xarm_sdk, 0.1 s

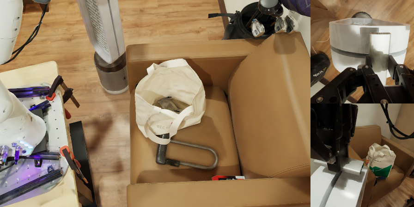R 376 604 396, -3 1 -100, -51 86 3, 30. Camera 360 -536 1112, 12 45 -89, 96 -28 -1
arm.set_servo_cartesian([375.6, 604.3, 395.8, 178.4, -1.2, -149.3])
arm.set_gripper_position(292)

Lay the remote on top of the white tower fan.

arm.set_servo_cartesian([382.8, 612.4, 395.5, 180.1, -0.2, -150.7])
arm.set_gripper_position(0)
